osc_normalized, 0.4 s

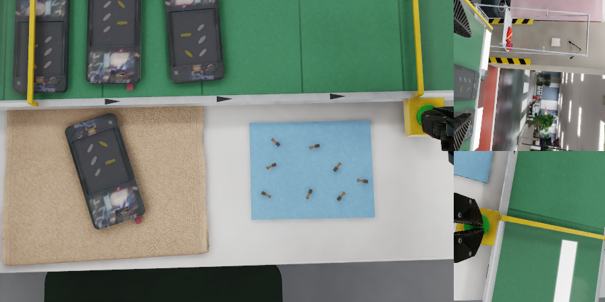R 481 -503 64, 42 7 -90, 17 -99 0, 4. L 497 362 165, 100 9 -4, 9 -99 8, 95. Camera 341 -201 840, 12 2 -99, -2 -100 -3

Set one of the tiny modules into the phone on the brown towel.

[-0.142, 0.206, 0.116, 0.002, 0.090, -0.165, 0.94, 0.000, 0.000, 0.000, 0.000, 0.000, 0.000, -1.00]
